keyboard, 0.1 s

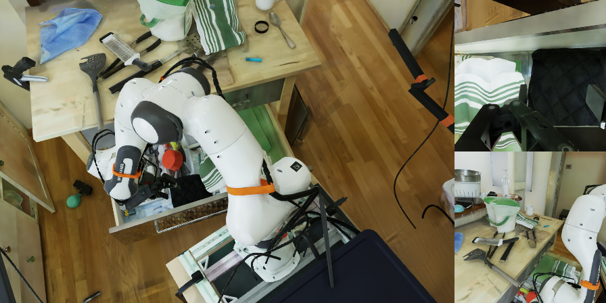R -202 1279 471, 68 73 -4, -72 65 -24, 67. Camera 1040, 0 89 45, 100 0 0

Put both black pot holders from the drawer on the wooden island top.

> a3 f7 s1 l1
